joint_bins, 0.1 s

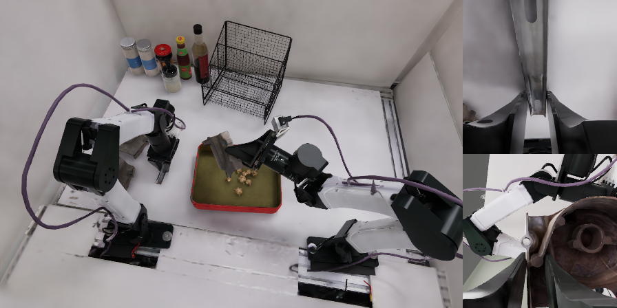R joints 51 76 24 63 -13 75, 180 41 249, 42 90 13, 32 -1 -95, 23. L joints -8 91 50 -45 0 1, 228 271 19, 6 -1 -100, -16 -99 1, 21. Camera -171 22 826, 50 3 -86, 8 -100 2

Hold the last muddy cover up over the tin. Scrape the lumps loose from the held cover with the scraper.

128 128 128 128 128 128 0 128 128 128 128 128 128 0
